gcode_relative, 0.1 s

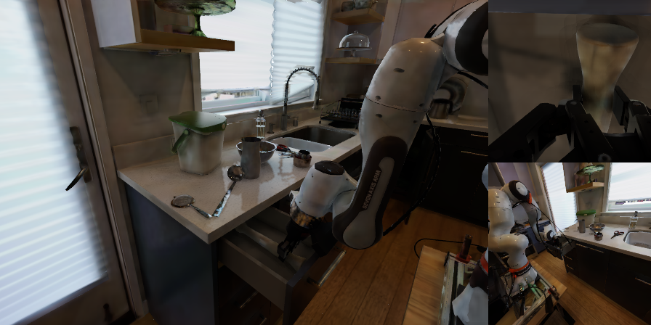R 467 129 -127, 28 -1 -96, 2 100 0, 34. Camera 173 661 417, 62 -69 -36, -74 -67 1

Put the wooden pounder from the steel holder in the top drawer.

G91 G1 X0.1 Y0.0 Z0.5 A0.0 B0.0 C0.0 S5.0
